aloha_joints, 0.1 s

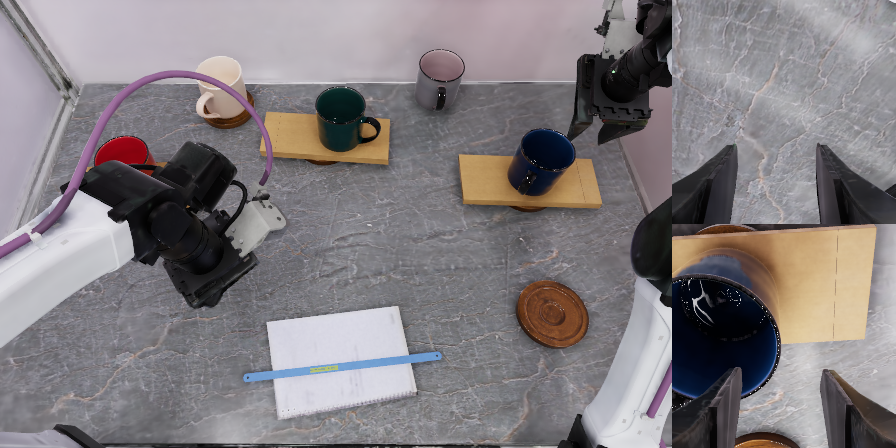R joints -12 130 133 -71 -2 -5, 483 -396 159, 36 -3 -93, -10 -99 -1, 40. L joints -28 87 66 -59 5 26, 240 177 114, 14 -16 -98, -82 -57 -2, 37. Camera 1 -5 718, 49 0 -87, 0 -100 -1
[-0.493, 1.515, 1.157, -1.033, 0.088, 0.460, 0.43, -0.203, 2.268, 2.328, -1.244, -0.040, -0.083, 0.47]

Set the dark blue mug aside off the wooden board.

[-0.806, 1.563, 1.059, -1.025, 0.013, 0.431, 0.42, -0.204, 2.263, 2.328, -1.229, -0.036, -0.080, 0.48]
